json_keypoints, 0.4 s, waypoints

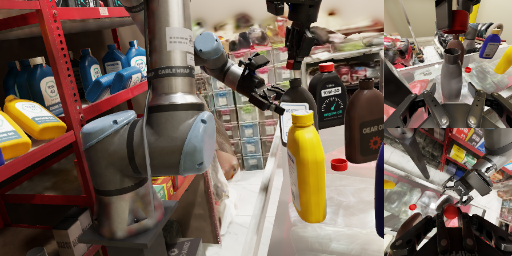R 423 54 244, 10 25 -96, 90 39 20, 39. L 431 73 116, -31 -81 -50, -93 36 0, 84. Camera -555 -6 380, 89 35 -28, 32 -93 -16
{"right": {"points": [410.4, 23.6, 360.0, 396.0, 42.1, 238.6, 449.3, 65.1, 250.3]}, "left": {"points": [467.9, 169.9, 175.7, 381.9, 91.1, 116.2, 479.6, 54.0, 115.9]}}

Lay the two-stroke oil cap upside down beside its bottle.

{"right": {"points": [396.6, -9.3, 353.2, 405.7, 40.5, 242.2, 436.5, 62.9, 263.3]}, "left": {"points": [468.2, 170.7, 209.7, 382.3, 92.1, 150.0, 479.8, 54.9, 149.8]}}
